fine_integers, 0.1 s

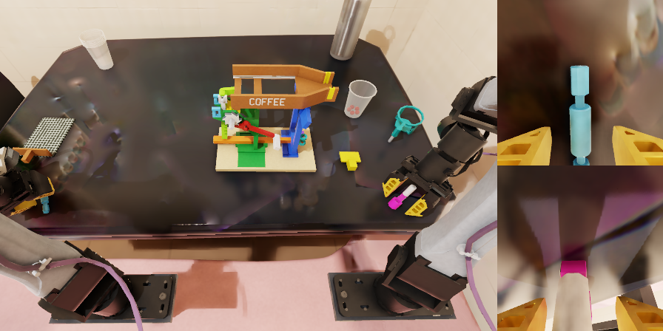R 186 -326 20, -27 37 -89, -81 -58 1, 44. L 205 471 20, 37 -13 -92, 45 -84 30, 37. Camera -81 11 547, 57 -1 -82, -1 -100 0
18589,-32643,1978,-25475,13142,6261,4383,20540,47135,2044,27689,7509,4829,3708

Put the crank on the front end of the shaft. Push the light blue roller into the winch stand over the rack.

18717,-32525,1927,-25389,13144,6196,4434,20554,47078,1904,27726,7491,4787,3818
